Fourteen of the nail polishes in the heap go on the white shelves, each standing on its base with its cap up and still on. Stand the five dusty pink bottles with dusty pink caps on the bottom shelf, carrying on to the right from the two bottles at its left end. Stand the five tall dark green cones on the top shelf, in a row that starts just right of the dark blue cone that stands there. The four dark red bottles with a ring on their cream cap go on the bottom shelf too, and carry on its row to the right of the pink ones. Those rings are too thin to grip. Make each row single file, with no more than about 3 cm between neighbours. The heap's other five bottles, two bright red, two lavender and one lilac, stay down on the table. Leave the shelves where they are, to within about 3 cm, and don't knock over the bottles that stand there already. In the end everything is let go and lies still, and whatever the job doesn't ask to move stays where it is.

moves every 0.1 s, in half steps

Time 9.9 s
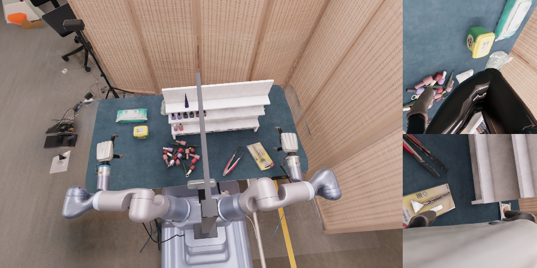C563 R605773377448569550503443582099e624710295 L387773367542569559475446580098e384708284

R457516504492498501460
R413532506482494504460
R381540508477490510460
R381542508475492508469
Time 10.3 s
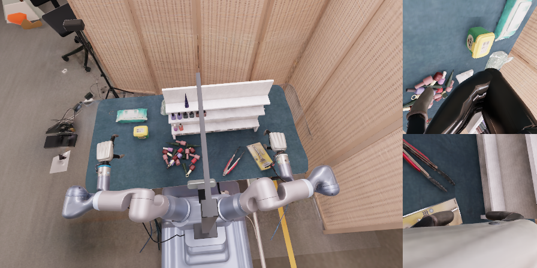C563 R589779378445574539501454589038e623711300 L387773367542569559475446580098e384708284

R375544508475492510480
R374542510475492510500
R374544510475490510500
R372542510475490510500
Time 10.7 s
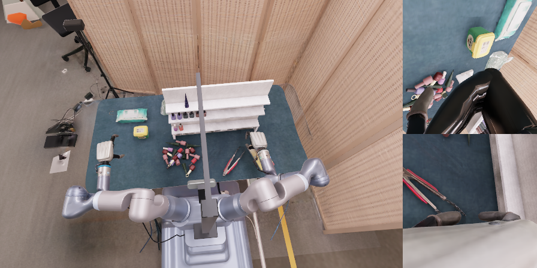C563 R564788380440577522497470595025e618717310 L387773367542569559475446580098e384708284

R373544508475492508500
R371542507475492510500
R373544508475492510500
R375544508475492508500
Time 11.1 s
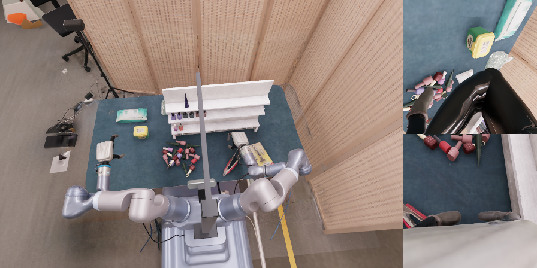C563 R540798381436577505493487599025e607725324 L387773367542569559475446580098e384708284

R373544506475492508500
R373544506475490508500
R373544506475490508500
R375544506475492508500
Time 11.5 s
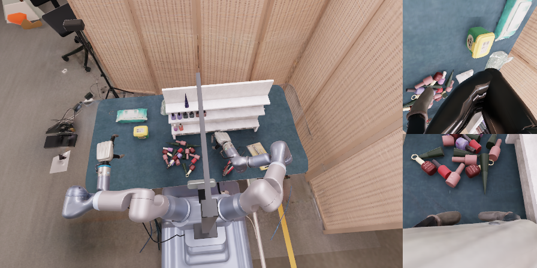C563 R516807383433573489488504599025e591729335 L387773367542569559475446580098e384708284

R391536503477492506500
R411530501482492504500
R452514501492496503500
R480504496
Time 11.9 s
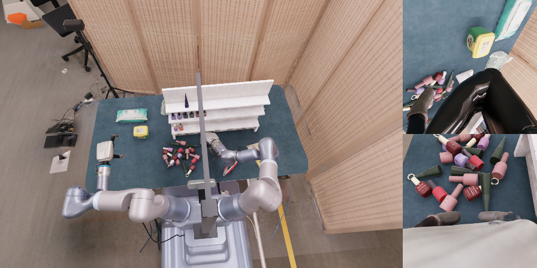C563 R502812384431570479483513598025e579730340 L387773367542569559475446580098e384708284

hold
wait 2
R471504511
R446506521
R443502512
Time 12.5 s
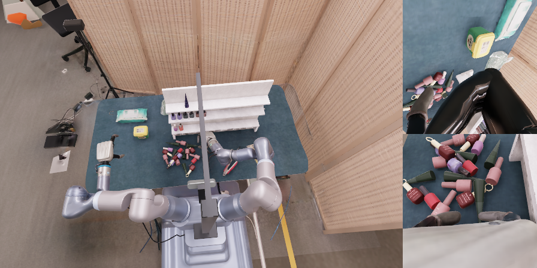C563 R496812387431570480484513598025e574732341 L387773367542569559475446580098e384708284

R461516510
R475530514
R477530510
R484526502
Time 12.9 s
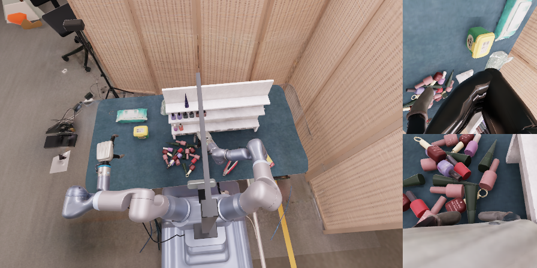C563 R491818389431570480484513598025e567735340 L387773367542569559475446580098e384708284

R492522499
R496520498
R498518498
R500512498
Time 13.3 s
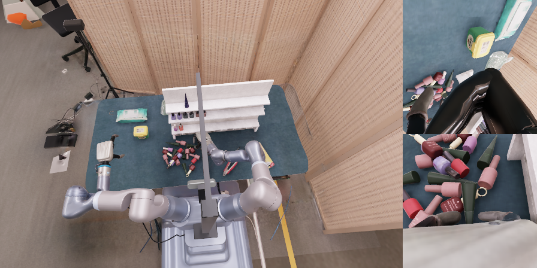C563 R490821389431570479484513598025e566737339 L387773367542569559475446580098e384708284

R500512498
R500514498
R498516496
R498514498
